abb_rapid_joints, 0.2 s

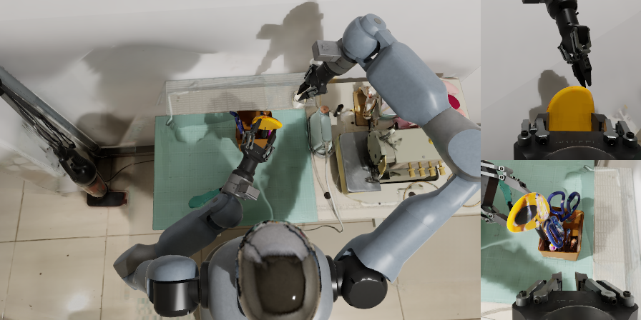R joints -113 -51 85 77 55 -20 -76, 530 -148 299, -2 37 -93, 100 7 0, 18. L joints 51 -58 19 -134 9 35 -17, 451 -44 284, 88 -47 6, -35 -73 -58, 58. Camera 37 49 1267, 29 0 -96, -5 -100 -1
T_ROB_R: MoveAbsJ [-112.8,-51.0,84.7,76.5,54.6,-20.1,-76.3], vmax, fine, tool0;
T_ROB_R: g_MoveTo 18.4;
T_ROB_L: MoveAbsJ [50.8,-58.5,18.8,-134.5,9.3,35.0,-17.0], vmax, fine, tool0;
T_ROB_L: g_MoveTo 58.1;

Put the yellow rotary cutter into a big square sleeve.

T_ROB_R: g_MoveTo 19.0;
T_ROB_L: MoveAbsJ [52.7,-62.0,21.4,-132.8,12.9,37.4,-21.7], vmax, fine, tool0;
T_ROB_L: g_MoveTo 16.9;
